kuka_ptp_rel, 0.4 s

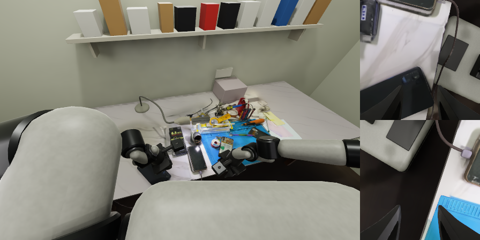R joints -41 67 -81 -120 -21 12 -49, 297 -139 96, -14 23 -96, 86 52 0, 37. L joints -19 77 -57 -148 30 53 -6, 306 113 160, 16 -34 -93, -91 -42 0, 34. Torso joints 658. Base. Camera 63 59 683, 69 0 -72, 0 -100 0

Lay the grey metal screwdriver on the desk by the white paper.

R: GRIP(36.1)
L: GRIP(34.2)
SET_base({forward 18.5, left -8.4, turn_left 1.51})
